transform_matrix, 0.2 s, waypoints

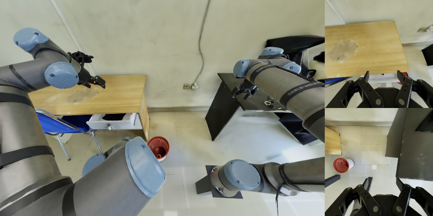R 437 -512 78, 0 0 -100, 8 -100 0, 88. L 377 421 223, 48 3 -87, 0 -100 -3, 88. Camera -111 -2 548, 70 5 -72, 4 -100 -3
right matrix: 0.997 0.083 -0.003 0.437 0.083 -0.997 -0.001 -0.512 -0.003 0.000 -1.000 0.078; gripper: 0.088
left matrix: 0.875 0.001 0.484 0.377 -0.013 -1.000 0.027 0.421 0.484 -0.030 -0.875 0.223; gripper: 0.088

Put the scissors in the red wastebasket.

right matrix: 0.996 0.092 -0.003 0.442 0.092 -0.996 -0.001 -0.632 -0.003 0.001 -1.000 0.088
